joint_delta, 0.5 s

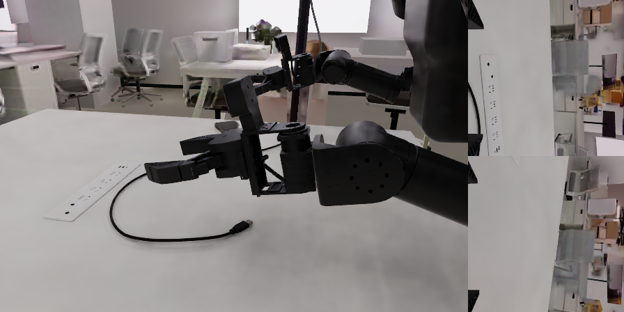R joints 21 -17 -26 -125 -16 27 35, 489 -341 131, 90 33 -28, 36 -93 5, 108. L joints 21 11 8 -133 11 30 -8, 488 231 129, 96 -16 -24, -16 -99 0, 108. Camera 242 768 362, 19 -91 -37, -98 -21 0

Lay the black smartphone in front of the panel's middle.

R472349518609514435649500
